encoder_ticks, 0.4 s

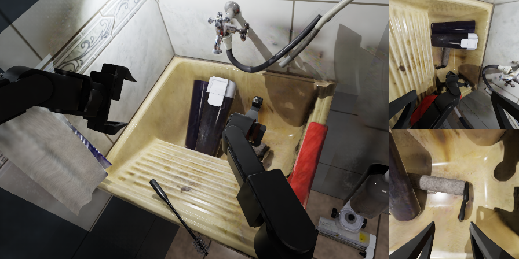R joints -75 1 76 -47 -77 -47 60, 664 -12 224, 42 6 -91, -4 -100 -9, 45. L joints -16 -171 8 95 -91 34 10, 471 201 545, 57 -2 -82, 82 2 57, 99. Camera 211 -217 986, 44 41 -80, 43 -88 -21
1192,2058,2910,1510,1167,1514,2728,45,1861,97,2140,3130,1016,2440,2160,99

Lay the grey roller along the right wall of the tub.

1197,2017,2896,1638,1186,1545,2738,45,1861,93,2142,3130,1021,2440,2162,99
